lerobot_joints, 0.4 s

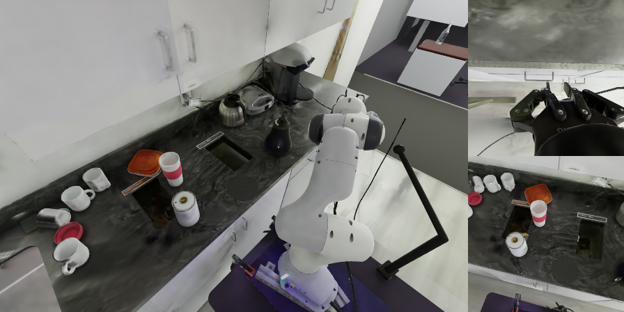R joints -61 53 -18 -84 54 132 67, 267 -690 -66, 43 -2 -90, 2 -100 3, 40. Camera -20 357 862, 49 -47 -73, -69 -72 0
{"j1.pos": -60.6, "j2.pos": 53.1, "j3.pos": -17.9, "j4.pos": -83.9, "j5.pos": 54.5, "j6.pos": 132.5, "j7.pos": 67.0, "grip.pos": 46}

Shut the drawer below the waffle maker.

{"j1.pos": -59.4, "j2.pos": 51.3, "j3.pos": -19.7, "j4.pos": -87.0, "j5.pos": 52.1, "j6.pos": 131.4, "j7.pos": 69.5, "grip.pos": 46}
